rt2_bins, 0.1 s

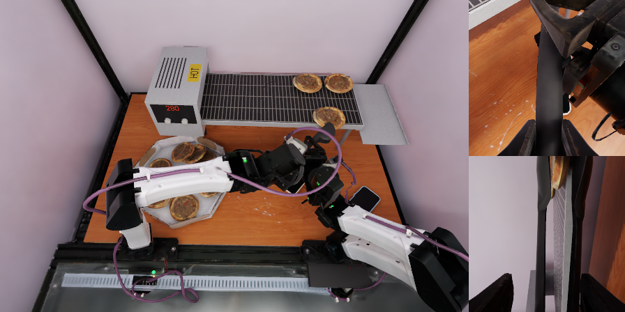R 294 -209 208, 100 4 -3, -3 5 -100, 47. L 202 -135 226, 55 -49 -68, -67 -74 -1, 18. Camera -147 1 851, 52 2 -85, 2 -100 -2

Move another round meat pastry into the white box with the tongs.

0 128 128 128 128 128 128 137 128 128 128 128 128 128 220
